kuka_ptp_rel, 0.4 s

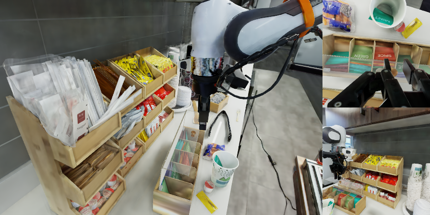R joints -13 -2 27 -123 2 116 -5, 489 128 237, -10 -1 -99, -31 95 2, 26. Camera 376 625 559, 42 -77 -48, -87 -50 5

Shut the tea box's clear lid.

PTP_REL {A1 0.30, A2 3.16, A3 0.63, A4 3.56, A5 -1.64, A6 -2.52, A7 5.55}
GRIP(26.6)
